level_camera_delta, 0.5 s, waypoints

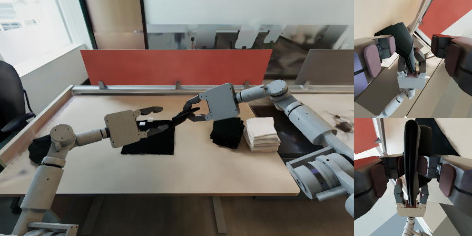R 47 538 754, -76 53 38, 25 77 -58, 17. L -78 549 716, 81 17 57, -25 -77 59, 85. Base. Camera 766, 0 61 79, 100 0 0

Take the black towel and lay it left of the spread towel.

R500500500500500500499 L557496476472487485499 B500500500
